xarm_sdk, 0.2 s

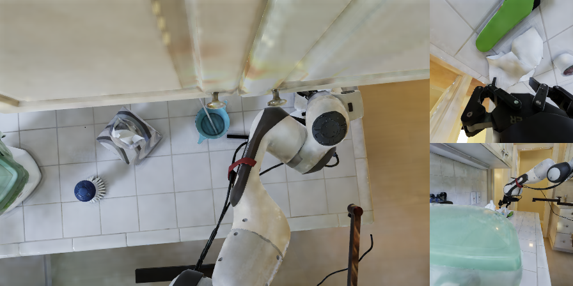R 744 -489 48, 35 -25 -90, 60 80 1, 88. Camera 559 -164 1058, 7 -1 -100, -7 -100 1
arm.set_servo_cartesian([744.2, -488.8, 48.2, 179.4, 25.7, 142.7])
arm.set_gripper_position(850)

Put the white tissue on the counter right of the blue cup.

arm.set_servo_cartesian([727.8, -478.1, 86.7, 179.4, 25.8, 142.7])
arm.set_gripper_position(846)
